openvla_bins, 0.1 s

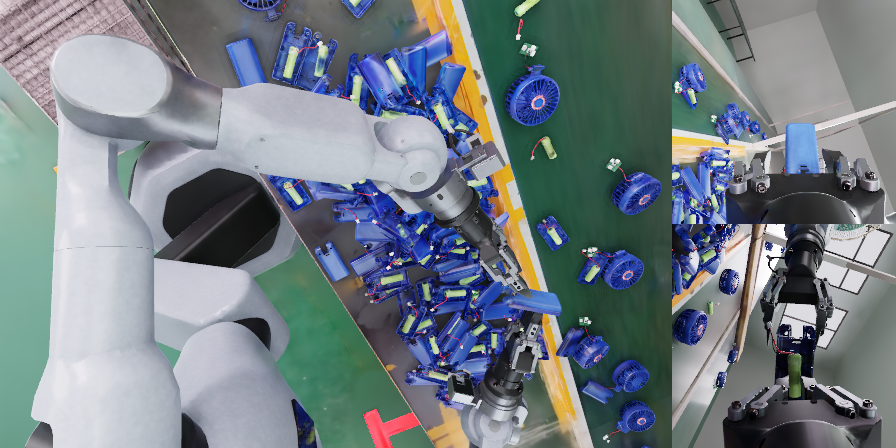R 330 133 699, 12 -86 -49, -16 47 -87, 14. L 297 90 684, 68 63 37, -9 58 -81, 59. Camera 753, 16 46 -87

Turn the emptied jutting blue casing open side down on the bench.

128 128 128 128 128 128 0 132 134 132 130 125 128 170
